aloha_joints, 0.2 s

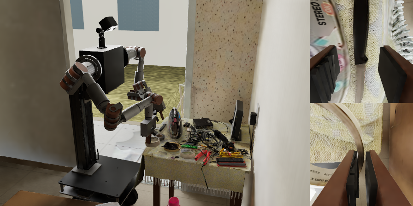R joints -40 55 36 -101 60 103 65, 391 -275 81, -1 -1 -100, -2 -100 1, 6. L joints -90 -103 155 -115 32 110 28, 334 110 62, 45 -8 -89, -89 -2 -45, 36. Camera 933 -1683 876, -32 88 -34, 94 34 0
[-1.565, -1.804, 2.709, -2.005, 0.564, 1.923, 0.487, 0.51, -0.706, 0.967, 0.634, -1.765, 1.050, 1.806, 1.138, 0.09]

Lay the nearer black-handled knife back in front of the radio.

[-1.585, -1.821, 2.685, -2.051, 0.527, 1.999, 0.524, 0.49, -0.706, 0.967, 0.634, -1.765, 1.050, 1.806, 1.138, 0.00]
